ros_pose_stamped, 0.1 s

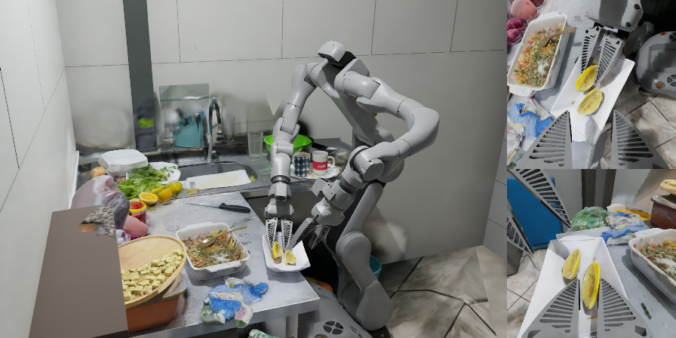R 440 441 36, 34 74 -58, 92 -39 5, 33. L 397 537 94, 39 -32 -86, -91 -22 -34, 71. Camera 986 1682 810, -33 -88 -34, -94 35 0
right_pose: {position: {x: 0.4398, y: 0.4408, z: 0.0359}, orientation: {x: -0.735, y: -0.502, z: -0.391, w: 0.234}}
right_gripper: {position: 0.0327}
left_pose: {position: {x: 0.3966, y: 0.5366, z: 0.0936}, orientation: {x: -0.738, y: 0.622, z: -0.262, w: 0.007}}
left_gripper: {position: 0.0711}

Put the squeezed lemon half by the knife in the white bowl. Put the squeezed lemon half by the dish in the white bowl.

right_pose: {position: {x: 0.4384, y: 0.4425, z: 0.0352}, orientation: {x: -0.731, y: -0.507, z: -0.392, w: 0.234}}
right_gripper: {position: 0.0351}
left_pose: {position: {x: 0.3804, y: 0.5452, z: 0.0866}, orientation: {x: -0.672, y: 0.696, z: -0.246, w: 0.055}}
left_gripper: {position: 0.0601}
